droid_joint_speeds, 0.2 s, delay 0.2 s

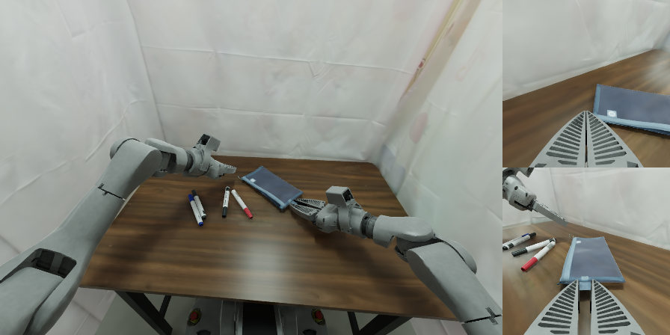R joints -93 -25 6 -120 10 -28 38, 365 -135 24, 68 60 -43, 66 -75 0, 19. L joints 52 31 16 -110 -26 63 -20, 502 89 71, 61 -49 -62, -60 -80 4, 0. Base. Camera -111 24 567, 78 -1 -62, -1 -100 0

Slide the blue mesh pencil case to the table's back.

[0.24, -0.03, -0.11, 0.19, 0.00, 0.03, 0.08, 0.94, -0.36, 0.00, 0.27, 0.39, 0.09, -0.12, -0.20, 1.00, 0.000, 0.000, 0.00]
